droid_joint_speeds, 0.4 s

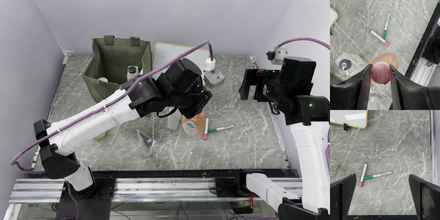R joints 1 59 76 -52 0 0, 280 -301 319, 82 2 -57, 2 -100 0, 88. L joints -62 96 105 -46 1 1, 205 -95 321, 34 -72 -60, -90 -43 0, 30. Camera -126 34 852, 51 -4 -86, -1 -100 4

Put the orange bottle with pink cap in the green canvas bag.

[0.00, 0.00, 0.00, 0.00, 0.00, 0.00, 0.03, 0.22, -0.13, 0.49, -0.32, -0.15, -0.07, 1.00]
